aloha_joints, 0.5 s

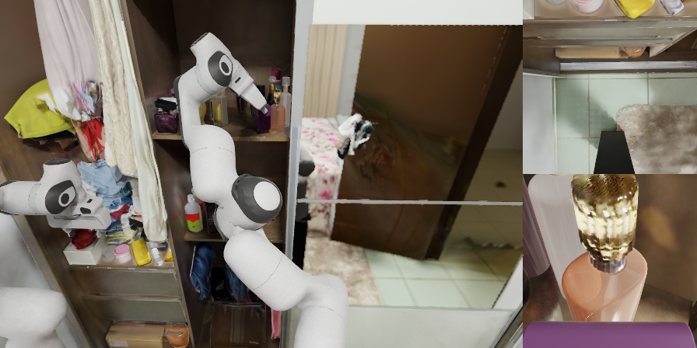R joints -107 -49 74 -50 22 73 99, 554 -209 690, 26 -59 -77, -91 -42 1, 64. L joints 0 -38 1 -159 1 120 46, 325 391 301, -2 0 -100, -1 -100 0, 78. Camera -440 -254 1005, 86 3 -51, 4 -100 0
[0.006, -0.670, 0.013, -2.781, 0.014, 2.094, 0.805, 1.00, -1.861, -0.851, 1.289, -0.879, 0.391, 1.266, 1.734, 0.82]

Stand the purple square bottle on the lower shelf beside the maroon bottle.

[0.006, -0.670, 0.013, -2.781, 0.014, 2.094, 0.805, 1.00, -1.498, -0.862, 1.090, -1.219, 0.343, 1.408, 1.606, 0.30]
